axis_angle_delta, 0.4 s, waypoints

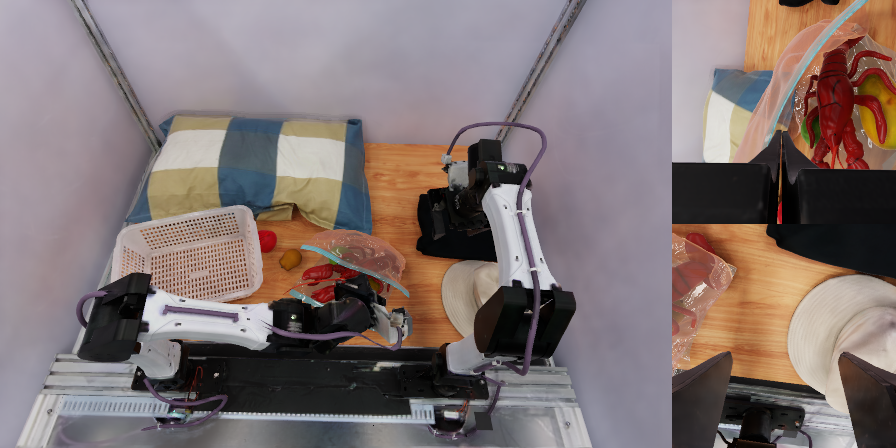R 298 -318 208, 32 7 -95, 17 -98 -1, 81. L 166 -109 218, 70 -61 -37, -55 -13 -83, 0. Camera -149 -38 919, 54 -1 -84, 2 -100 2

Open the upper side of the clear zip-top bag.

right position: -0.1 0.0 -0.1; gripper: 8.0
left position: 1.8 -0.6 0.8; rotation: -0.88 0.25 0.41 5.5; gripper: 0.0
